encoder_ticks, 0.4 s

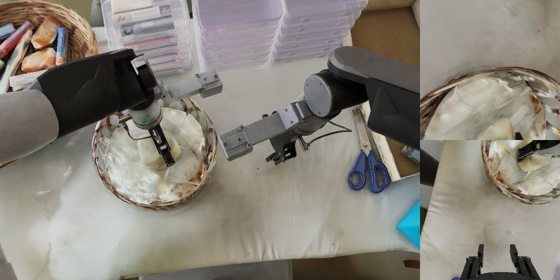R joints 98 46 -111 -108 32 31 59, 343 -92 204, -9 24 -97, 94 34 -1, 40. L joints -91 26 128 -83 -80 52 -28, 371 118 71, -22 -10 -97, -88 -42 24, 69. Camera 165 17 1042, 22 0 -98, -1 -100 0
3162,2575,783,823,2409,2405,2723,40,1009,2338,3506,1103,1136,2634,1731,69

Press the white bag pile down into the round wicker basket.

3162,2575,783,823,2409,2405,2723,40,968,2350,3506,1086,1139,2652,1702,70
